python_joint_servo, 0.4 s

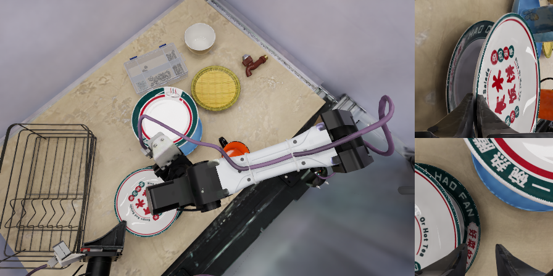R joints 63 104 84 -48 34 57, 248 22 128, 63 2 -77, -1 -100 -4, 29. L joints 21 65 14 10 52 -30, 251 246 77, 71 -57 -41, 2 -57 82, 4. Camera 139 -1 767, 18 -16 -97, -69 -72 -1
right.servo_j([1.094, 1.810, 1.460, -0.831, 0.585, 0.998])
right.gripper.move(0.029)
left.servo_j([0.367, 1.141, 0.245, 0.169, 0.907, -0.517])
left.gripper.move(0.004)

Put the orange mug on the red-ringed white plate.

right.servo_j([1.094, 1.597, 1.345, -1.060, 0.687, 1.090])
right.gripper.move(0.036)
left.servo_j([0.378, 1.154, 0.241, 0.189, 0.960, -0.525])
left.gripper.move(0.000)
